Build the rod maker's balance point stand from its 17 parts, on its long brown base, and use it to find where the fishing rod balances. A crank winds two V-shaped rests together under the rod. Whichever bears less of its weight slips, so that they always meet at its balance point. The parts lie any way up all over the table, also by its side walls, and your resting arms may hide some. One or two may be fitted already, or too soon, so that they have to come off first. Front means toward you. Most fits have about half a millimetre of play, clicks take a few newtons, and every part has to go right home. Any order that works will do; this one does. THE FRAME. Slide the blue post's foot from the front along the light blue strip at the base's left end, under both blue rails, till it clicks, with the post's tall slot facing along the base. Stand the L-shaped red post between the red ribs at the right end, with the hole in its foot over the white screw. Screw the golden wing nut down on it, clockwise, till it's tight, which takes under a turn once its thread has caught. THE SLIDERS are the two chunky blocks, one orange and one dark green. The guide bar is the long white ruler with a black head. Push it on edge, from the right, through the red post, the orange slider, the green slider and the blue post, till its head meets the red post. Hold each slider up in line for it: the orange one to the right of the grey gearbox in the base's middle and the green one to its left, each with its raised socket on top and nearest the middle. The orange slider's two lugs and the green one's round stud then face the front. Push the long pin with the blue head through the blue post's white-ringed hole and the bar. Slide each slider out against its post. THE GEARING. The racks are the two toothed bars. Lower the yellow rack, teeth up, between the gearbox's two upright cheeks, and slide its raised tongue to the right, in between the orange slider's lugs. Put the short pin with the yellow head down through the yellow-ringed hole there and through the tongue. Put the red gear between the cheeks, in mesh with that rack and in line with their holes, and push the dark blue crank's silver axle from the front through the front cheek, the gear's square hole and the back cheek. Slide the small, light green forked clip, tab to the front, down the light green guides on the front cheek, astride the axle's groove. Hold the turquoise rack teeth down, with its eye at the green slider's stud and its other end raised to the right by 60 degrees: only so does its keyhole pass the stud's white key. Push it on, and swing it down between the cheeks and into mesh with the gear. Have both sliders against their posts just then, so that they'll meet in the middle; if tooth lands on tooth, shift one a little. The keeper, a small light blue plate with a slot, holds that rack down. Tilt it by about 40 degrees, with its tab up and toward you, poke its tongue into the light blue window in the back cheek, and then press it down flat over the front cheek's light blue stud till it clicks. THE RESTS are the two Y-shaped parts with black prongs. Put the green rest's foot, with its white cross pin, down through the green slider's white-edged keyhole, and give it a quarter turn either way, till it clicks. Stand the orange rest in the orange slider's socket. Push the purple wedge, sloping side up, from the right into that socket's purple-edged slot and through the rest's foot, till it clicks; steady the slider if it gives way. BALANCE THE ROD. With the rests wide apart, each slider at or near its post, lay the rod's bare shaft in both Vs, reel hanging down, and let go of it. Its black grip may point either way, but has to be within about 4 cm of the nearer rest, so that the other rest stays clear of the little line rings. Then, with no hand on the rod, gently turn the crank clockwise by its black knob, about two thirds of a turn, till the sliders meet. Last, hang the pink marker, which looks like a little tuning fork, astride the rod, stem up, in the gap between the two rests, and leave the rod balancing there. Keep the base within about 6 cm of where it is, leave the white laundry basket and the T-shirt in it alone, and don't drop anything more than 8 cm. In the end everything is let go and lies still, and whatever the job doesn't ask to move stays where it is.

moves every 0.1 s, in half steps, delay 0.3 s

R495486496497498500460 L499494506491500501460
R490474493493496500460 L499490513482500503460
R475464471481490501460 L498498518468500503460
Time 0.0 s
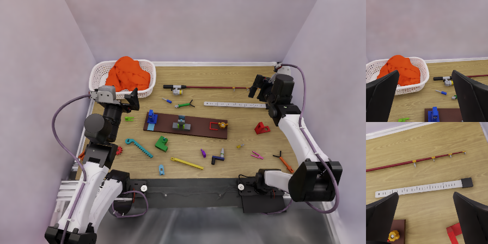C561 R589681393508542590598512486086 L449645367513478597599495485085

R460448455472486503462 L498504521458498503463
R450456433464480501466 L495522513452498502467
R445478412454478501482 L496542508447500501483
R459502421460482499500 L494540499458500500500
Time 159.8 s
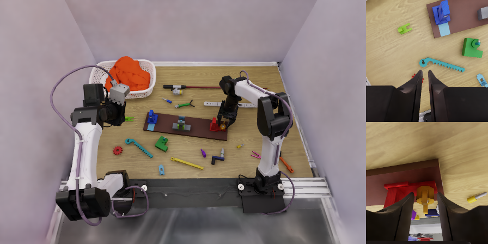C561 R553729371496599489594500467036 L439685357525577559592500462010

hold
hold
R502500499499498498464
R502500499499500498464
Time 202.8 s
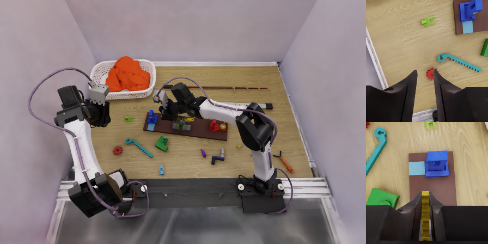C561 R475713374419557514517500599010 L422685356517575564596500474026

R486490490498494501500
R486492490498494501500
R487494492497494500500
R487496492497494500500
R487498492498494497500
R487502492498494497500
R487504492498494497500
R487504492499494498500
R487504492499494498500
R487504492499494498500
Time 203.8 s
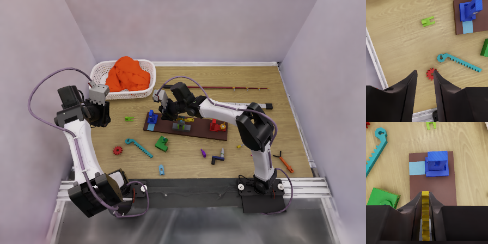C561 R475712374420558514517500599010 L422685356517575564596500474026

R487504492499494498500
R487504492499494498500
R487504492499494498500
R487502492
R488500494
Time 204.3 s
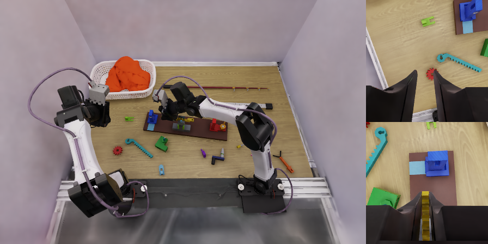C561 R475712373420559513517501599010 L422685356517575564596500474026

R493500493
R495500493
R497498495
R497500495
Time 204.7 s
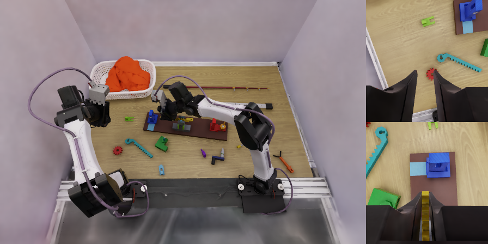C561 R474713373421559512515501599010 L422685356517575564596500474026

R498500497
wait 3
L503484505500502497500
L506468508502504496500
L536462516506516491500
L565458525508528484500
L575470523509532481500
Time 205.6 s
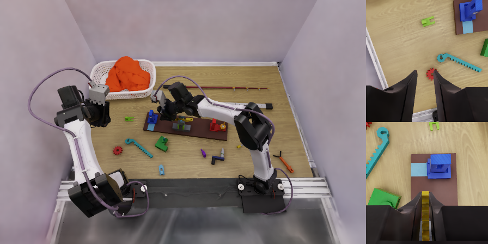C561 R473713373420559511514500599010 L422684356517575564596500474026

L591478514508536480500
L596480508509536481500
L601482504509538481500
L605486496512538482500
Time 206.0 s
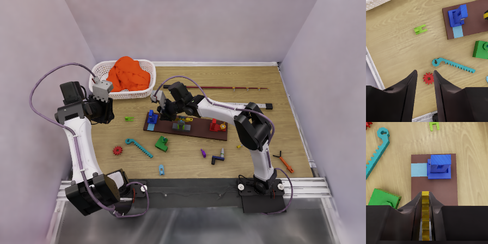C561 R473712373420559511514500599010 L429681359527572564593498463026

L603490490512536482500
L606494486510536483500
L604492485510536483500
L602494481510536483500
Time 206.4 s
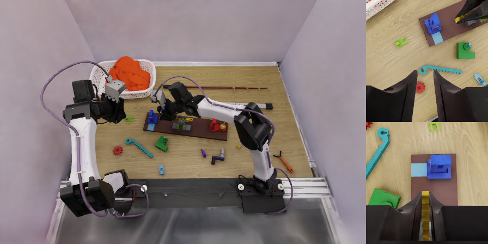C561 R473712373420559511514500599010 L443680358543568559584494446026

L600498478508536484500
L573496485508526487500
L573496482508526487500
L575500478508526487500
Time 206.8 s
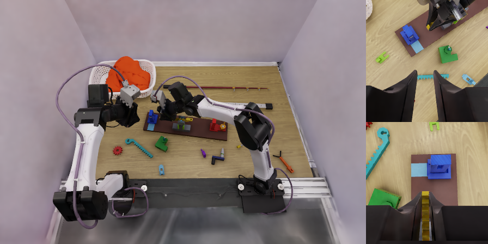C561 R473712373420559511514500599010 L458682355557564552572492431026

L591504469508532487500
L576500475507526490500
L570502477509524489500
L570506477509522489500
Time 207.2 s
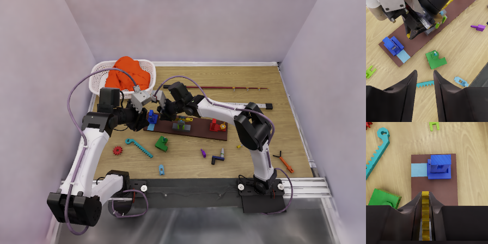C561 R473712373420559511514501599010 L469684350566561544560492421026

L578514469509526489500
L567508474510520490500
L564510479512516489500
L565514481515514490500
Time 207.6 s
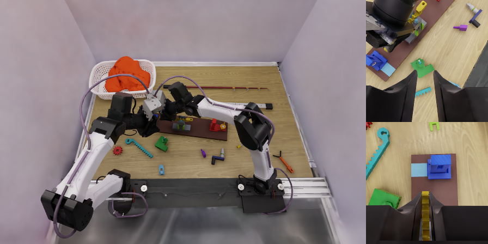C561 R473712373420559511514501599010 L480687344574558534547491412026

L575520474514516488500
L563512482512514489500
L560512487514508488500
L561516489516506484500
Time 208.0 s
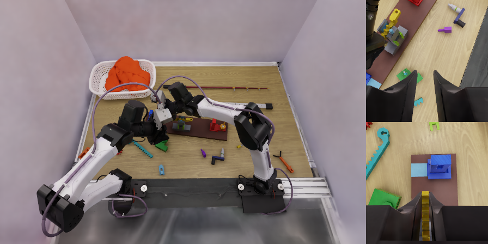C561 R473712373420559511514501599010 L490692337580555526535493407026

L571528479516508484500
L560518481513506484500
L556516492513500481500
L553522499515494480500
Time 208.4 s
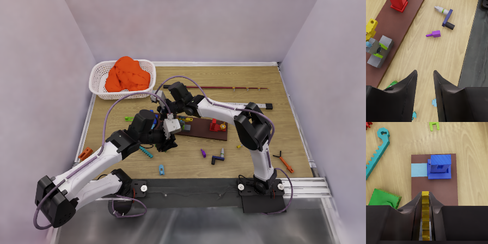C561 R473712373420559511514501599010 L498699331583552520527495404026

L553536494513494481500
L544522496510496483500
R503494500 L536508509512492482500
R503490500 L529498516510490480500
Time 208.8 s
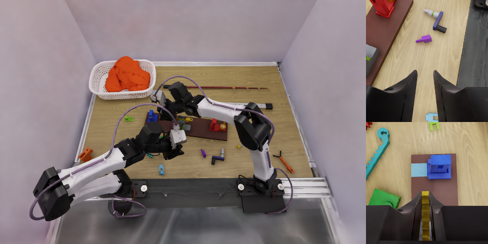C561 R473712373420559511514501599010 L504707326586548519523498403026

R504488502 L524502513508492484500
R504480502 L517498510506494488500
R503474500 L515486511505496489500
R501468502501500502500 L514480510506498491500
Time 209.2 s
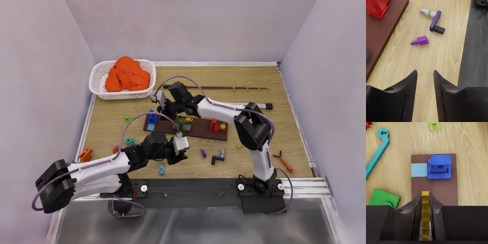C561 R473712373420559511514501599010 L507712326587544522525500403026

R500464503501500504500 L512486506504498492500
R498460504502500506500 L511488505503498493500
R495454503503498510500 L509490506503498493500
R492450503502498513500 L507494503
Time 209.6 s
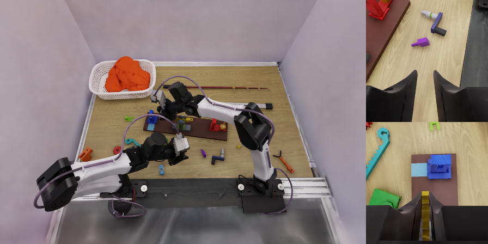C561 R473712373420559511514501599010 L508712326588542524526501403026

R490446503503498515500 L506498501
R490446503503498515500
R492448503502498513500
R494450502504498512500
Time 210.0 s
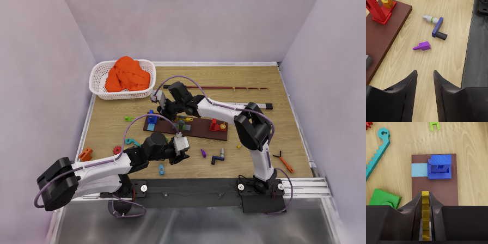C561 R473712373420559511514501599010 L509710327589539525526501404026

R495452503504498512500
R495452503504498512500
R497452502503498510500
R497456502504498509500
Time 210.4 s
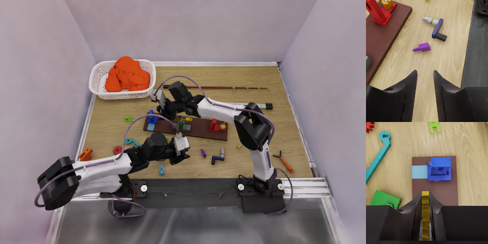C561 R472711373419557511514501599010 L509710327589538525527501404026

R500460503503500508500
R501468504503500505500
R500482507
R504500512
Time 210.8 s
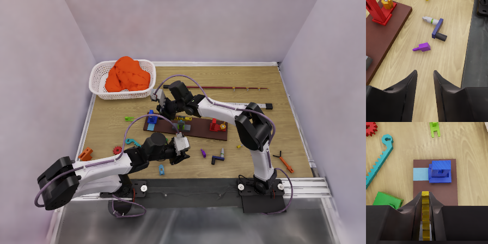C561 R472708372417555510513502599010 L509710327589538525527501404026

R504510512
R505514511
R505512511
R505514511
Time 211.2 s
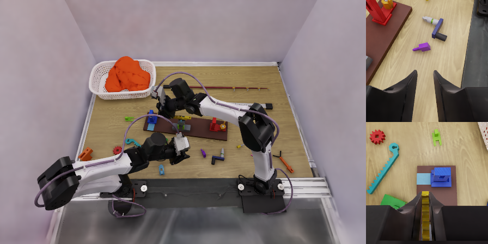C561 R471704372415552509512502599010 L509710327589538525527501404026

R506514508
R503514505
R502514503
R501512502
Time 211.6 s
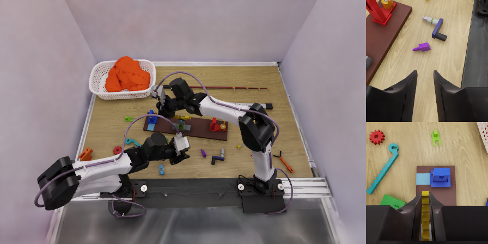C561 R471704372415552510513501599010 L509710327589538525527501404026

R501510502
R500510500
R500510500
R499508498
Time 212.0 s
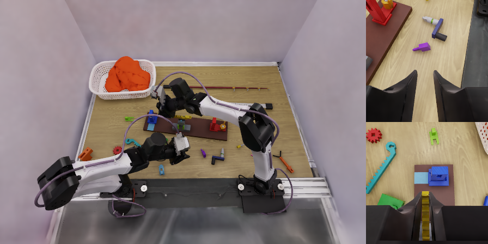C561 R471704373416553511513500599010 L509710327589538525527501404026

R499504498
hold
hold
hold
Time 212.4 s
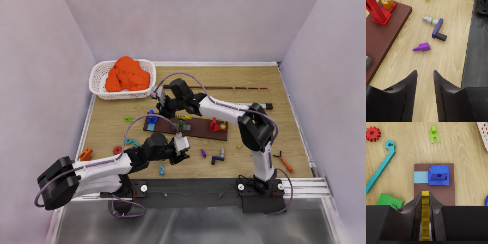C561 R471705373416554511513500599010 L509710327589538525527501404026

R500498500500500507500
R501498502502500513500
R500498500503500522500
R502496496503498528500
R500480500504498534500
R495464496505498538500
R492450496510496542500
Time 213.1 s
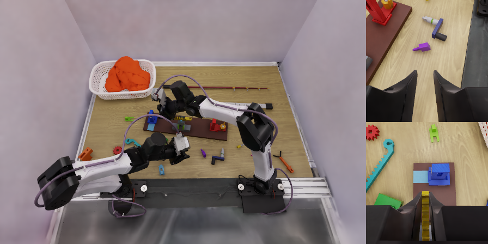C561 R472710373415551512514500599010 L509710327589538525527501404026

R490442497511496543500
R492438496511496543500
R492438496510496545500
R494440495511496543500
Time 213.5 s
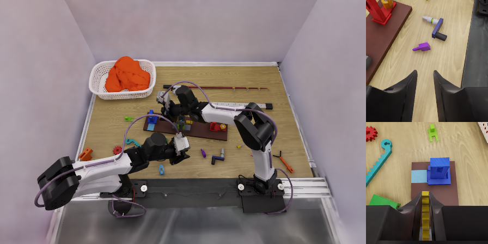C561 R473713373410542513515501599010 L509710327589539525527501404026

R497444495511496543500
R498448494511496543500
R499456496510496542500
R499466496509496540500
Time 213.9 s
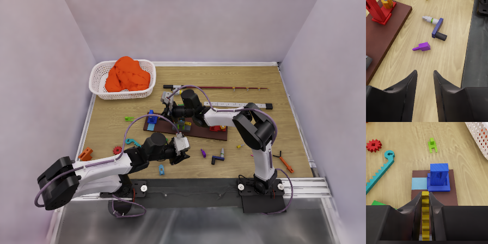C561 R472710373405527514515500599010 L509710327589539525527501404026

R498472494509496537500
R498478494509496537500
R501486494508498536500
R502492496507500534500
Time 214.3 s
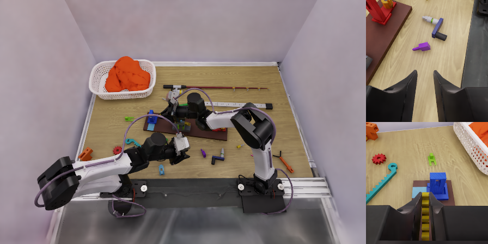C561 R472707373402511514514499599010 L509710327589539525527501404026

R505496497506502530500
R508502497502502520500
R508510497499504513500
R506514498496504505500
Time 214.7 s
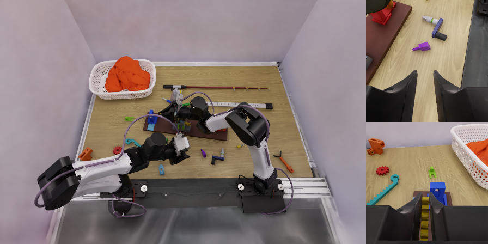C561 R472704373401496512512497599010 L509710327589539525527501404026

R506518498496504501500
R506520498494504499500
R506520498494504499500
R507520500494504499500
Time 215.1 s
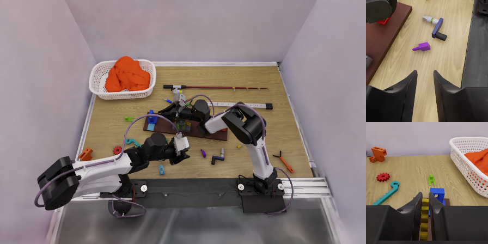C561 R472702373401488511512495599010 L509710327589539525527501404026

R504522499493504497500
R504524499494504495500
R503526500493502493500
R503526500493502493500
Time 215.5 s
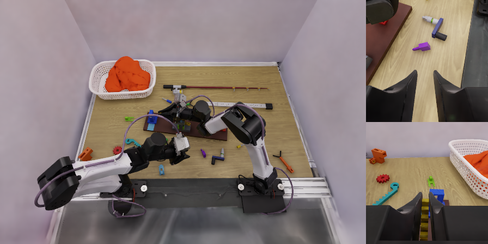C561 R472701373402485512513494599010 L509710327589539525527501404026

R502526499493500493500
R502526499493500493500
R500526497493500493500
R500526493491500491500
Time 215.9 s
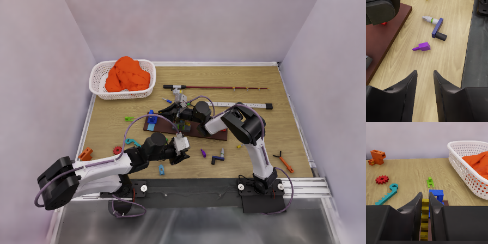C561 R472701373402485513514494599010 L509710327589539525527501404026

R500526493493500493500
R500526493491498491500
R500526493491498491500
R500526493491498491500
R500526493491498491500
R500526493491498491500
R500526493491498491500
R500526493491498491500
R500526493491498491500
R500526493491498491500
R500526493491498491500
R500526493491498491500
R500526493491498491500
R499512496495498496500
R500500497500500500500
R500498497
R499496496499498498500
R501500494494498495500
R500504493491498491500
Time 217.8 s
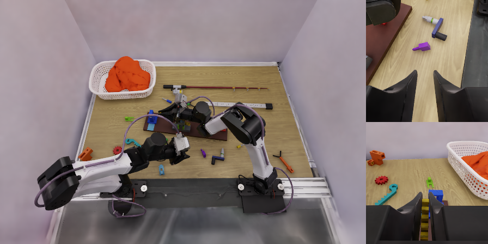C561 R472701373402484514515494599010 L509710327589539525527501404026

R500504493491498491500
R500504493491498491500
R501504492494496492500
R501502492494496492500
R500502490495496493500
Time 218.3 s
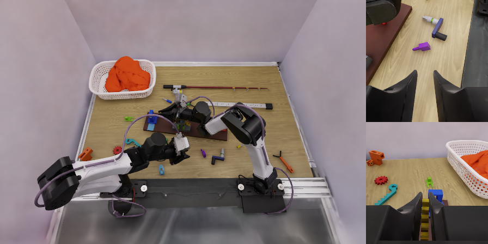C561 R472701374402485515515495599010 L509710327589539525527501404026

R500502490495496493500
R500502490495494493500
R500502490495494493500
R500502490495494493500
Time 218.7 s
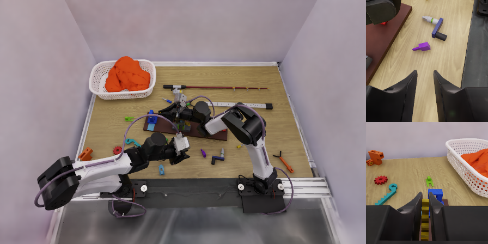C561 R472701374402486515516495599010 L509710327589539525527501404026

R500502490495494493500
R500502490495494493500
R500502490495494493500
R500502490495494493500
R500504490495494486500
R500504490494494482500
R500506490493494473500
R499506491494494470500
R499504491494494467500
R497500492495492469500
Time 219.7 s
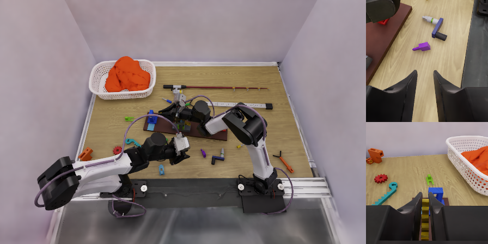C561 R472702373402491516516496599010 L509710327589539525527501404026

R497496492497492468500
R499492491498492470500
R499486491498492470500
R497480492499494471500
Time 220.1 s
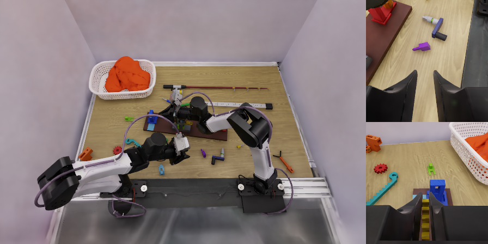C561 R472706373401506515515498599010 L509710327589539525527501404026

R497476492500494473500
R498470494501494474500
R497464492504492478500
R496456491505492479500
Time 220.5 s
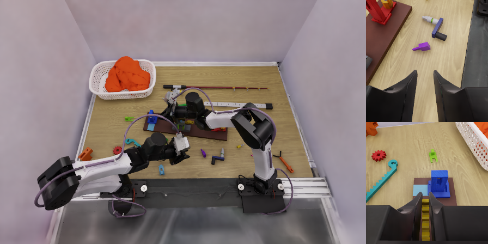C561 R472710373404523514514500599010 L509710327589539525527501404026

R494448492506492488500
R493442493508492497500
R493436493509492506500
R491432494509492509500
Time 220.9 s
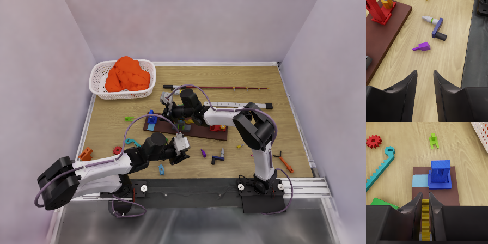C561 R473713373408536512514501599010 L509710327589539525527501404026

R491432494507492510500
R490432493507492510500
R489434495508492511500
R489438498508494511500
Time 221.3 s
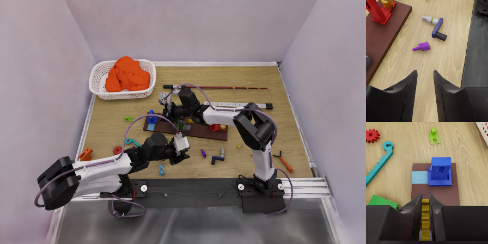C561 R473714373409540512513500599010 L509710327589539525527501404026

R484442499509494513500
R484446499508494514500
R486450500508494514500
R486460500506494513500
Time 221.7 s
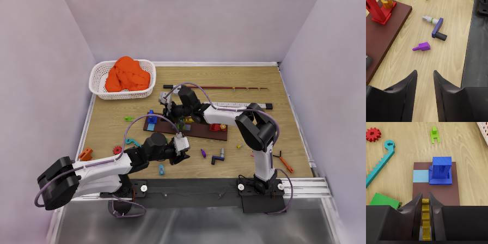C561 R474712372410541512513500599010 L509710327589539525527501404026

R487474499504494509500
R490484500505496507500
R491490501503498505500
R491490501503498505500
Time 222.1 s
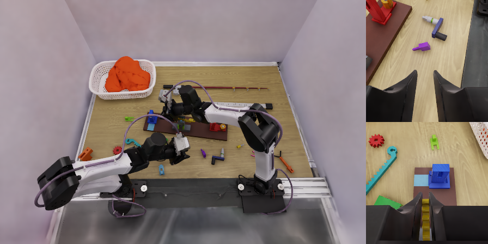C561 R473707372408538511512499599010 L509710327589539525527501404026

R491490501503498505500
R493492500
R496496501
hold
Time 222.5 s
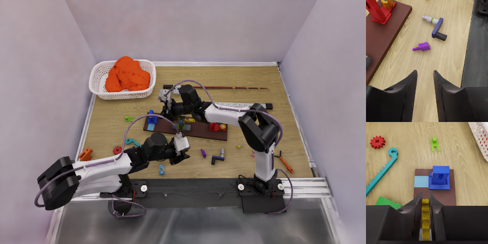C561 R473706372408537511511499599010 L509710327589539525527501404026

hold
hold
hold
R498504501
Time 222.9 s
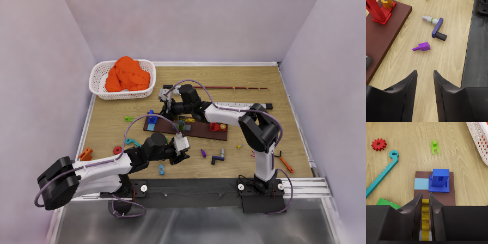C561 R472706372407536511511498599010 L509710327589539525527501404026

R501508502
R503510500
R503510500
R503510500
